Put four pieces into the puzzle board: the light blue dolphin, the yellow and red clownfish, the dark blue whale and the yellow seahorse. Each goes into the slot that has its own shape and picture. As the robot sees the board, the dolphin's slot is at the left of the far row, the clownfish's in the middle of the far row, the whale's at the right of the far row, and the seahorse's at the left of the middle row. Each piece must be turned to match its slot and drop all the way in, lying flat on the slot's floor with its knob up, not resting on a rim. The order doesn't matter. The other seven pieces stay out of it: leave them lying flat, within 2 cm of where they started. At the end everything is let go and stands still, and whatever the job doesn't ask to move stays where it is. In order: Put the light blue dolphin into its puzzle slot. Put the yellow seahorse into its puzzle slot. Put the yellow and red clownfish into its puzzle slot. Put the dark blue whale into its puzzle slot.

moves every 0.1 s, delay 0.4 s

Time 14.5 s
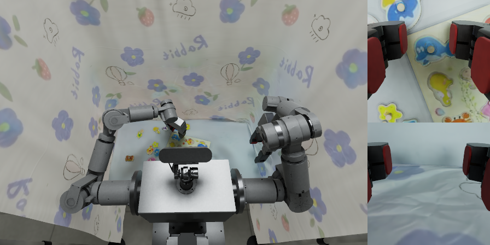C557 R600771376498600501496499600106e581619324 L478798428507598520577508437079e414670371

hold
hold
hold
hold
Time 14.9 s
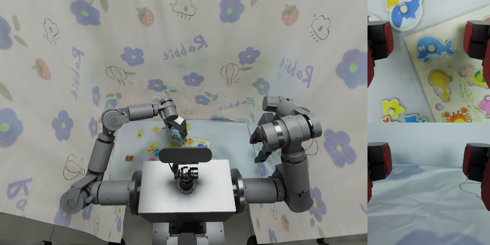C557 R600771376498600501496499600106e581619324 L478795427506598520577508437106e414668370

hold
L495501502500498500500e498497500
L483504507500491500500e497493498
L466507513501482500500e497488496
L452508517501474501500e497484494
L444505520502469500500e499482492
L440501522503468499500e498481491
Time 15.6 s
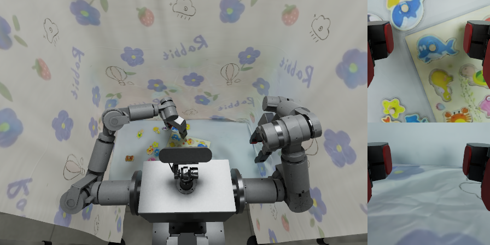C557 R600771376498600501496499600106e581619324 L476795428506598520579508439106e415666370

L444497521504470499500e498483491
L453496517504475499500e499487493
L471497510503484499500e500491495
L489498504501494499500e500496498
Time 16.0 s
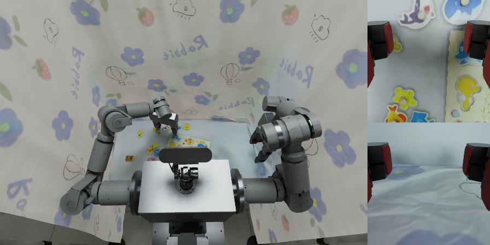C557 R600771376498600501496499600106e581619324 L456798436497597523596509474106e414660368

L498499501
hold
hold
hold
